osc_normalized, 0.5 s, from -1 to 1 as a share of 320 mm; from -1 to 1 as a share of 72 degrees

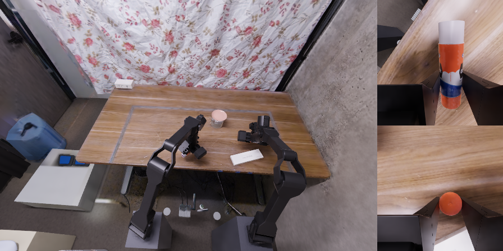R 478 -307 64, 49 -5 -87, -11 -99 0, 22. L 386 53 59, 0 0 -100, 75 66 0, 23. Camera -61 68 856, 62 1 -79, 4 -100 3

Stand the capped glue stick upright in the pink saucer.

[-0.025, 0.077, 0.037, -0.006, 0.008, 0.076, 1.00, 0.001, -0.027, 0.021, -0.068, -0.142, -0.310, 1.00]
